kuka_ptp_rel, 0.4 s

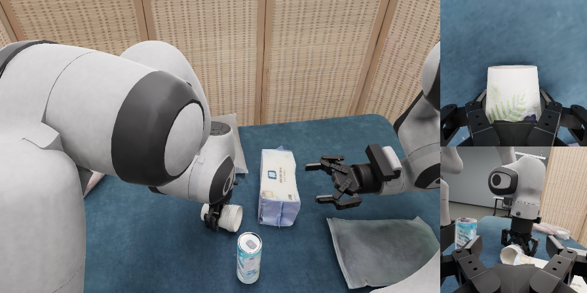R joints -22 29 -8 -127 64 75 145, 424 -217 177, -1 100 0, 99 1 16, 85. L joints -36 25 8 -134 -8 158 -129, 455 16 17, 0 0 -100, 89 -46 0, 62. Camera -90 30 771, 75 -3 -66, -7 -100 -3

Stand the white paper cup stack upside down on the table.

R: PTP_REL {A1 0.00, A2 -0.17, A3 -0.01, A4 -0.11, A5 0.00, A6 0.00, A7 0.00}
L: PTP_REL {A1 -0.14, A2 -3.88, A3 0.44, A4 -0.65, A5 1.51, A6 -3.22, A7 1.19}
L: GRIP(62.0)
